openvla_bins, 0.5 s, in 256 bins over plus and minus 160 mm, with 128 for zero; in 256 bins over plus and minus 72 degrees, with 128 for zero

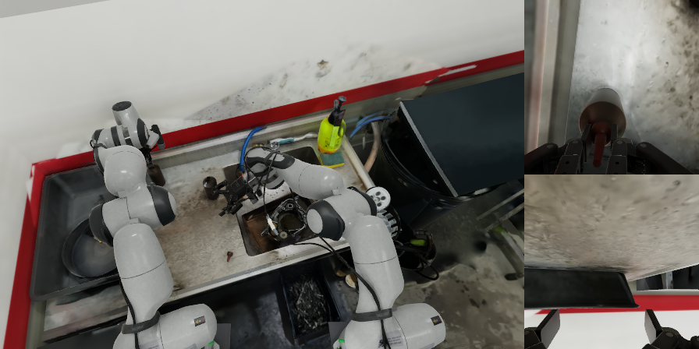R -203 140 1289, -80 60 4, 51 71 -49, 90. L -504 -45 1370, 0 58 82, 44 73 -52, 24. Camera 1256, -1 -56 -83

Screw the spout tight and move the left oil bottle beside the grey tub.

128 128 128 128 128 128 255 128 128 128 128 128 128 0
